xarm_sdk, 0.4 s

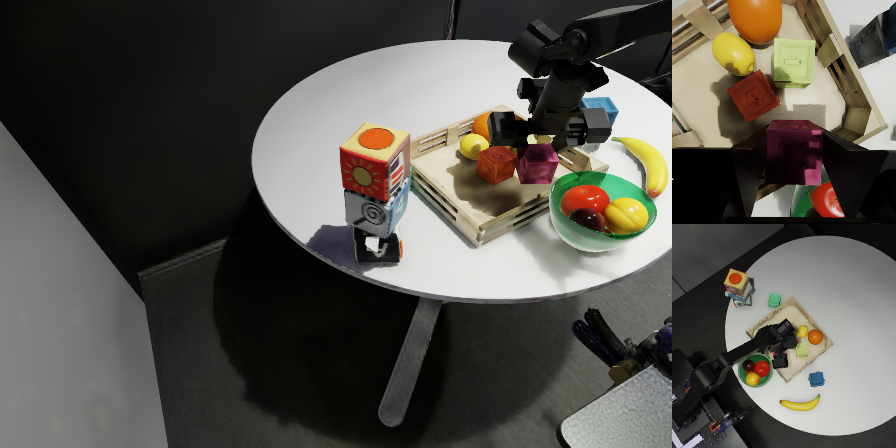R 488 -7 87, 22 -13 -97, -50 -87 0, 44. Camera 64 545 572, 66 -23 -72, -42 -90 -10
arm.set_servo_cartesian([488.1, -7.5, 86.5, 179.8, -14.8, -29.9])
arm.set_gripper_position(437)

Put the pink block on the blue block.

arm.set_servo_cartesian([489.2, -7.8, 105.3, 180.0, -15.0, -29.9])
arm.set_gripper_position(378)
